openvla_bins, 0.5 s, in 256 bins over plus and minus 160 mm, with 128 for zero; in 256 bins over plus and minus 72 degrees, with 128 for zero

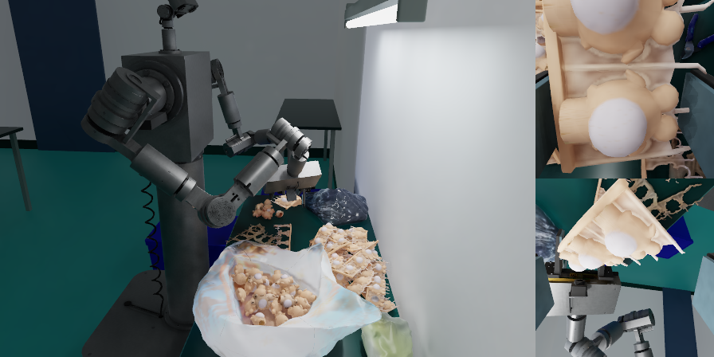R 51 41 1227, -12 41 90, -97 13 -19, 76. L 91 86 1400, -2 84 -54, -99 5 11, 57. Camera 715, 0 -94 -34

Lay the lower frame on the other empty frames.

121 126 123 157 176 168 234 128 128 128 128 128 128 49
